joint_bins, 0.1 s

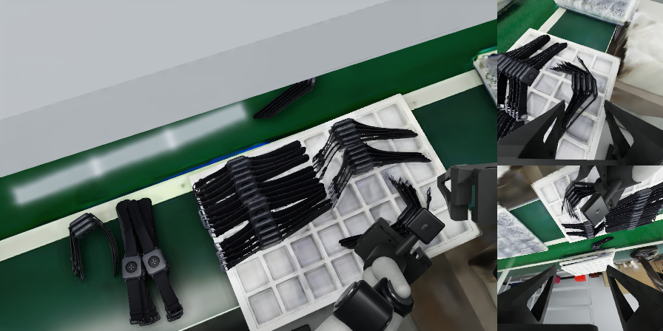R joints 55 77 108 -141 15 -56 -91, 292 -272 319, 47 -6 -88, 23 97 6, 82. L joints 7 6 -68 -117 -7 64 -1, 265 -236 86, 31 -65 -69, -90 -44 1, 64. Camera 225 71 891, 31 -11 -94, -34 -94 0

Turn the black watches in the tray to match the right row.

130 128 125 129 126 135 127 231 126 136 130 116 130 132 127 183
